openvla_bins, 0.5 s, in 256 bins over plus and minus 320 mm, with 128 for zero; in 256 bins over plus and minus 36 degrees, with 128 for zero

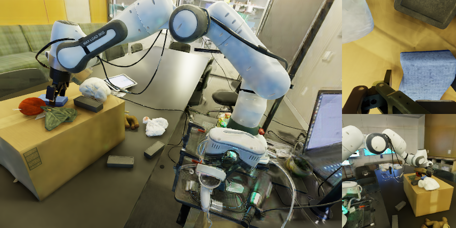R -519 -62 757, -42 78 47, 6 54 -84, 80. Camera 691, 15 -84 -52

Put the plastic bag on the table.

136 111 122 130 121 119 241
